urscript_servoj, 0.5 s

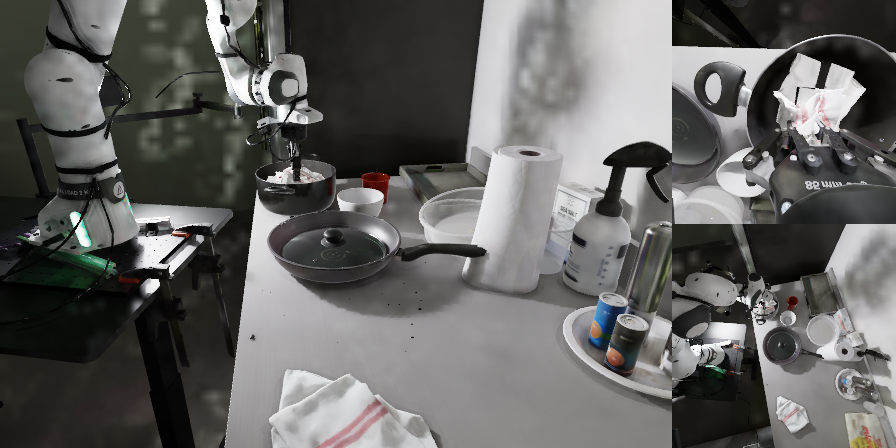R joints 32 28 20 -127 -23 150 51, 324 437 97, 1 -2 -100, -32 95 -2, 33. Camera 671 -777 503, -17 90 -41, 98 18 -1
servoj([0.5504, 0.4828, 0.3540, -2.2135, -0.3959, 2.6214, 0.8953])
rq_move(159)

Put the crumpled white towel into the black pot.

servoj([0.5796, 0.5696, 0.3217, -2.1715, -0.4215, 2.6695, 0.9221])
rq_move(255)
